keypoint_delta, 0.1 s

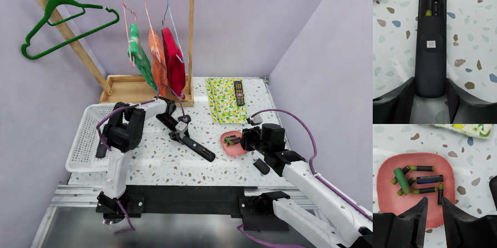R 289 631 249, -13 70 70, 98 -3 21, 20. L -1 684 274, 74 44 -52, -56 -2 -83, 46. Camera 703, 0 88 47, 100 0 0

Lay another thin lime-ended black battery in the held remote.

R507516499509497506501498501 L500500500526501538474499462
